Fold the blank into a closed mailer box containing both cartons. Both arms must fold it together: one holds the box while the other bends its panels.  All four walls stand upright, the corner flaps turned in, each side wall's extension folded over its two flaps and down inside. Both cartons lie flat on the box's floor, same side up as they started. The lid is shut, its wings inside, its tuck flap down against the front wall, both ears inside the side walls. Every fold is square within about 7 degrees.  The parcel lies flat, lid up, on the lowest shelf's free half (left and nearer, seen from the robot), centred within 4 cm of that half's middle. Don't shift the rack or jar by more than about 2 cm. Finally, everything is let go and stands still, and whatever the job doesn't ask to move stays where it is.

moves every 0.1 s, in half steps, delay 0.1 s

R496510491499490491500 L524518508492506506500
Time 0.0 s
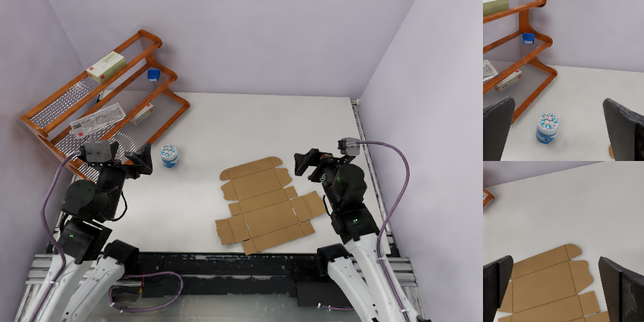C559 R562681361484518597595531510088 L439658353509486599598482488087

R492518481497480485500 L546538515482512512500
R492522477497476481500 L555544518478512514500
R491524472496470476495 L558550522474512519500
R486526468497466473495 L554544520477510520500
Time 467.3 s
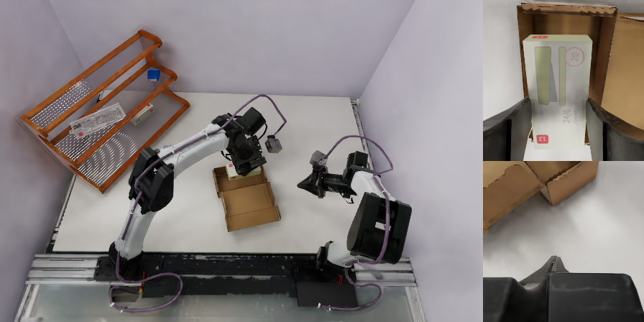C559 R561722357415541533538503593000 L515720371537592512528501404052

R484500451505488523500 L511494502501508497490
R485496452507490522500 L511494502501508497504
R484492458506492520500 L510496501501506497500
R482488466502496518500 L506498498501504497490
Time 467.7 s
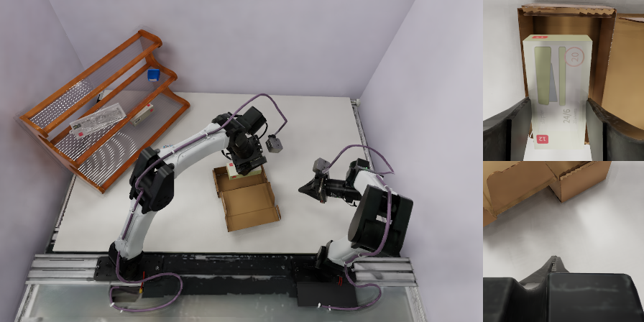C559 R561724353412537530532498595000 L516719372538592512526502403052

R482486473498498518500 L502500496
R481488479495500518500 L501500497499502498504
R482488481492502517500
R485488484494504516500 L500500500500500500490
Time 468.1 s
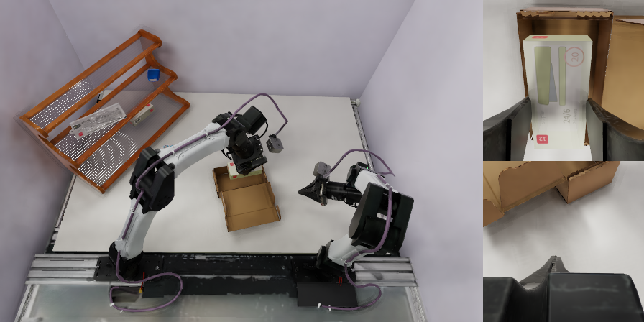C559 R561724352411535529529496596000 L516719372539591511524501403052

R487488484493504514500 L500502500
R490492485495502511500 L498502501500498500504
R493494490497502507500
R497498495 L500502500500498500490
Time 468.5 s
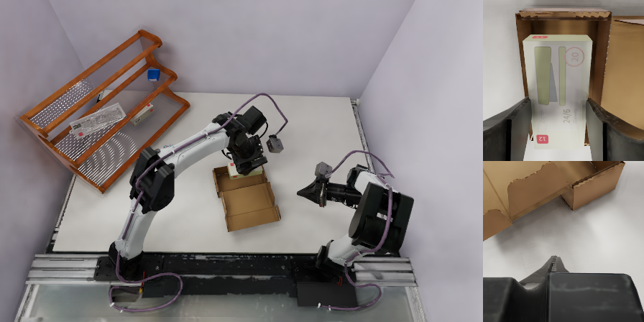C559 R560722350409530529531500595000 L517719372539591511524501403052

hold
L500502500500498500504
hold
L500500500500498500490
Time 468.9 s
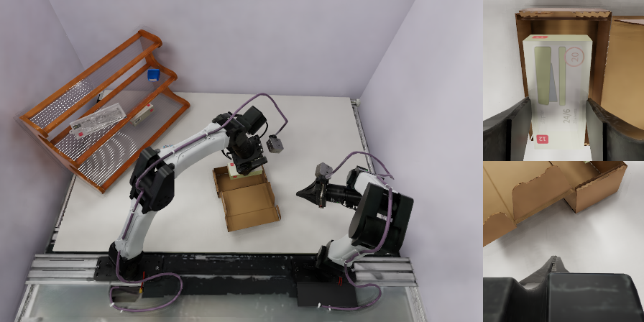C559 R559722349409529529531501595000 L517719372539591511524501403052

hold
L500500500500500500504
L500500500
L502508499500500500490
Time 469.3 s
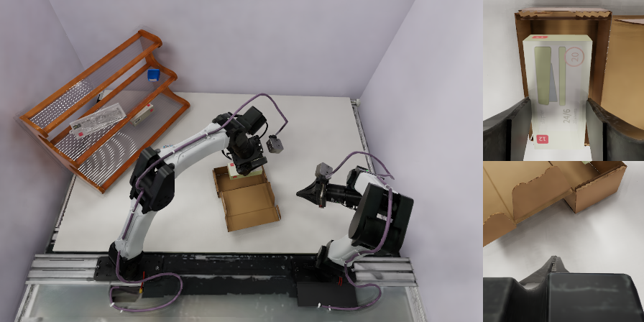C559 R559722349409529529531501595000 L516719372539591511524501403052

L504514495
L506522494499500498504
L508522494
L508512497499500496490
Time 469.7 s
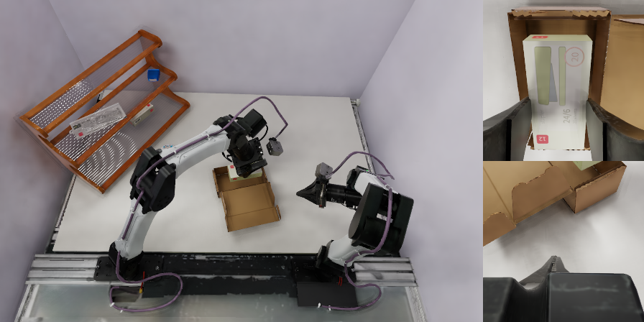C559 R559722349409529529531501595000 L517722371538592510524500403052

L508502502
L507510503501500494504
L506522501
L504536499501500497490
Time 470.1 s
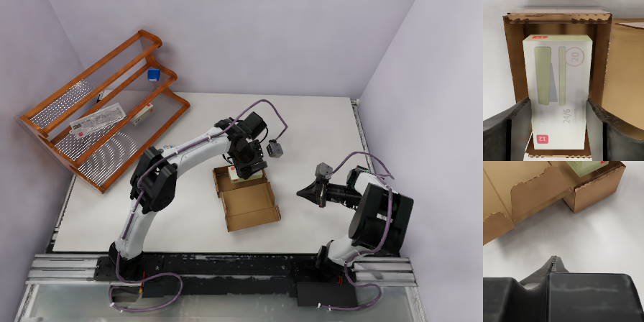C559 R559722350409529530531500595000 L517725370539592510524500403052

L506536501
L508520504501500494504
L509520506
L508520504501500494490
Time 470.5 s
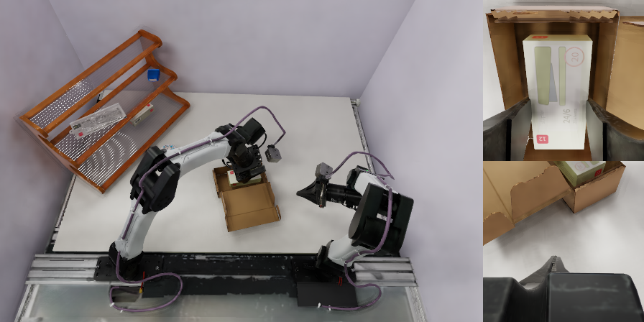C559 R559722350409529530531500595000 L517730370539592510524500403052

L507524503
L504520502499500498504
L507516503
L507518503501500497490
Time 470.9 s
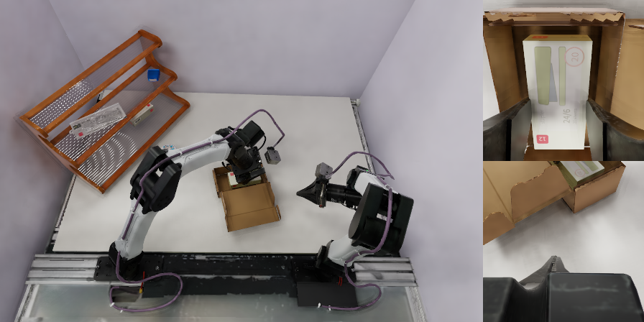C559 R559722350409529530531500595000 L517733370539591510524501403052

L504520502
L502526499497500499504
L503524501
L504522502497500499490
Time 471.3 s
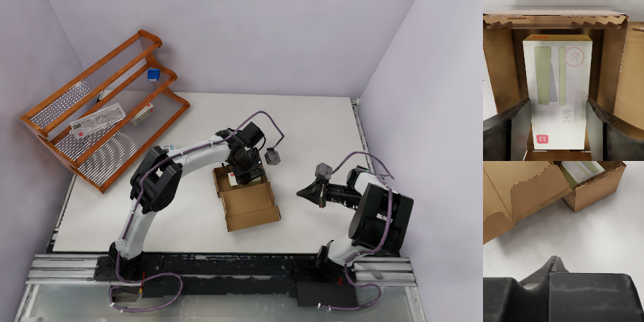C559 R559722349409529529531500595000 L517735370540591511524501403052

L502520499
L501518497496500501504
L499514498
L502512499497500499490
